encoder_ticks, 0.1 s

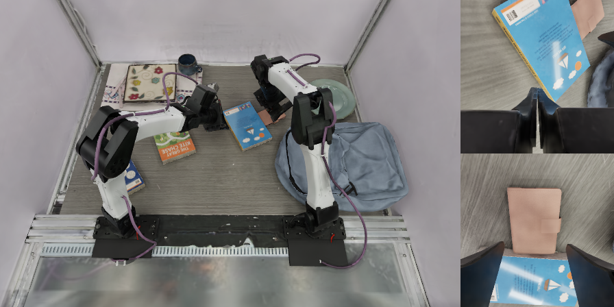R joints 20 133 115 -68 24 79, 450 -187 48, 19 -36 -92, -87 -49 1, 88. L joints -37 106 67 -5 5 -40, 357 -12 76, 52 -50 -70, -13 -85 51, 0. Camera -184 -14 863, 47 -2 -88, 0 -100 2
2270,3562,3360,1272,2317,2949,88,1630,3253,2812,1988,2100,1589,0

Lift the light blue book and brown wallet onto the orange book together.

2271,3570,3301,1335,2318,2948,88,1621,3268,2832,1985,2090,1583,0
